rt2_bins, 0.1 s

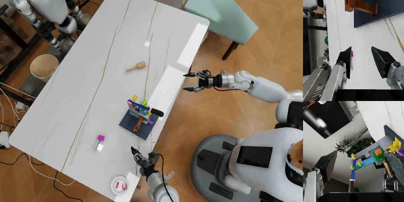R 464 -245 158, 90 43 -5, -26 45 -85, 85. L 559 179 97, 77 -41 -50, -51 8 -85, 39. Camera 450 205 1100, 13 -28 -95, -91 -41 0

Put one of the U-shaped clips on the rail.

0 128 128 128 128 128 128 41 131 149 133 134 151 138 173
